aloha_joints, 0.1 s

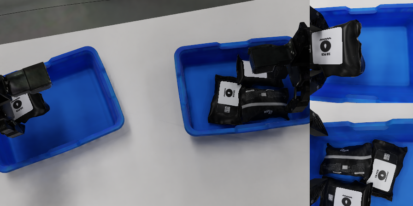R joints -49 -36 66 -64 18 28 69, 446 -299 88, -11 1 -99, 99 -8 -11, 80. L joints -49 41 -63 -73 -18 38 -58, 506 336 126, 17 3 -99, -97 -19 -17, 68. Camera 210 65 921, 31 -6 -95, -19 -98 0
[-0.862, 0.722, -1.105, -1.271, -0.316, 0.658, -1.017, 0.65, -0.847, -0.635, 1.149, -1.121, 0.313, 0.486, 1.211, 0.77]

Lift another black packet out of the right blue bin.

[-0.845, 0.653, -1.114, -1.123, -0.306, 0.582, -0.958, 0.27, -0.874, -0.508, 1.174, -0.862, 0.308, 0.352, 1.168, 0.77]
